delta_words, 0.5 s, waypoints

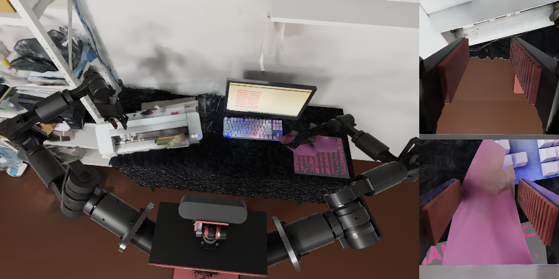R 460 1283 673, -28 92 28, 26 -21 94, 56. L -421 1090 642, 0 100 0, 100 0 -10, 40. Camera 1352, 1 89 46, 100 -2 0

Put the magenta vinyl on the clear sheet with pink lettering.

R right 73 down 6 near 34 tipnear 1 cw 2 tipright 2 close 6 L right 0 open 1
